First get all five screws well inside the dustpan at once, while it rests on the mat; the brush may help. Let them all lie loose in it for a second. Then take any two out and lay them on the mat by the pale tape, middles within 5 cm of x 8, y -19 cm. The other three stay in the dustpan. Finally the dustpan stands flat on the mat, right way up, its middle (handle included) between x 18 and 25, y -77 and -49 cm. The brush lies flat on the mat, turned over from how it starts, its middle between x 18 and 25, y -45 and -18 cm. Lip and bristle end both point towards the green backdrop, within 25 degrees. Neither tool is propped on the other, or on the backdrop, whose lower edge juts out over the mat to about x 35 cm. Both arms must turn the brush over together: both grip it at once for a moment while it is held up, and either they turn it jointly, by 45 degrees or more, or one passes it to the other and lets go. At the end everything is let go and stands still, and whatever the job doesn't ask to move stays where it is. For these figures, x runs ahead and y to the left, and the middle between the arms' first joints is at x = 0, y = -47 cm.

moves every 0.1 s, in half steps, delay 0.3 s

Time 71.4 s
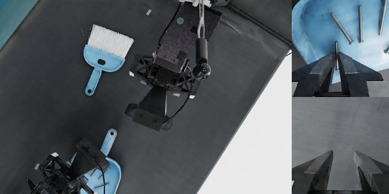C584 R509658278500600499407500537025 L452679218501600501572500431002

L507442510
L506470508
L506488508
L508492509
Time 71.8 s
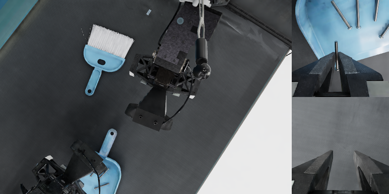C584 R509658278500600499407500537025 L451672217500600500572500431002

L505494507
L503496505
L502498503
hold
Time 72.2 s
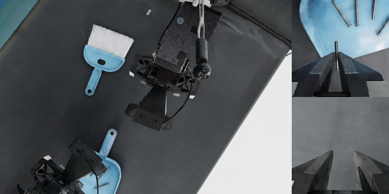C584 R509658278500600499407500537025 L451669217500600501572500431002

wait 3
L475500502
L450502505
L425508507
L415514503
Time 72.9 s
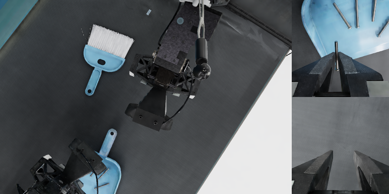C584 R509658278500600499407500537025 L451669218501600502572500430002

L421516498
L427522496
L436526495
L445528494
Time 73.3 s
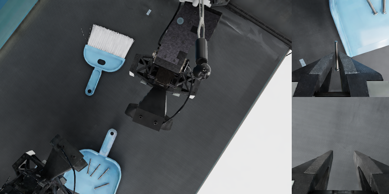C584 R509658278500600499407500537025 L440669221501600503571501430002

L453526491
L469520490
L478524489
L485528489
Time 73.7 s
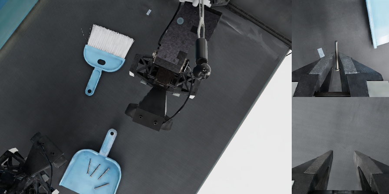C584 R509658278500600499407500537025 L430672222501600503572501430002

L485530486494500502499
L487528485494500502499
L487526485494500502499
L487528485494498502499
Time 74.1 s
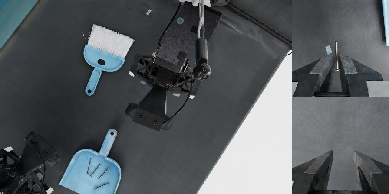C584 R509658278500600499407500537025 L426674223501600504572502430002

L487528485494498502499
L489522483494500502499
L492516484494500502499
L494514485494500502499
